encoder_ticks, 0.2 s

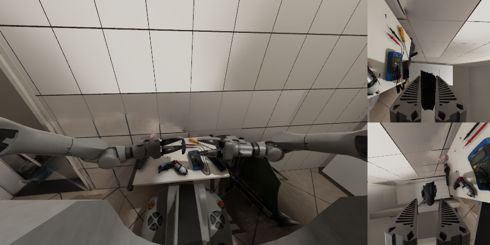R joints -15 -67 -107 -82 131 -52 52, 190 -62 212, 13 99 -4, -12 -2 -99, 71. L joints -3 65 135 -97 -148 25 -48, 233 33 203, 34 -94 -6, 8 -3 100, 46. Base. Camera -241 28 607, 86 -2 -50, -2 -100 1
1881,1289,835,1110,3537,1455,2645,71,2011,2783,3589,947,365,2334,1507,46,0,0,2048

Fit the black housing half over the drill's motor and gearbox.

1868,1297,834,1115,3542,1457,2660,72,2023,2782,3587,944,358,2333,1492,41,0,0,2048
